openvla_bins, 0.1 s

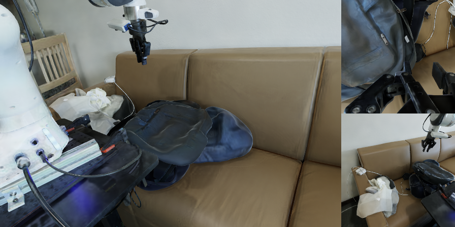R -127 -231 912, 4 84 54, -59 -42 69, 38. Camera 673, -17 -87 -47

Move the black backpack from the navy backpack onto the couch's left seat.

129 135 135 129 129 128 110
